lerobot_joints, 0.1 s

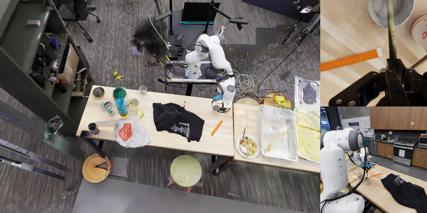R joints 24 10 0 -128 1 147 -11, 524 241 131, 11 8 -99, -56 83 1, 11. Camera 1412 -373 1897, -47 0 -88, 0 100 0
{"j1.pos": 23.8, "j2.pos": 9.5, "j3.pos": 0.5, "j4.pos": -128.3, "j5.pos": 0.8, "j6.pos": 146.8, "j7.pos": -11.2, "grip.pos": 12}

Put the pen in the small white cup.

{"j1.pos": 23.8, "j2.pos": 9.2, "j3.pos": 0.4, "j4.pos": -128.5, "j5.pos": 0.7, "j6.pos": 146.8, "j7.pos": -11.1, "grip.pos": 3}
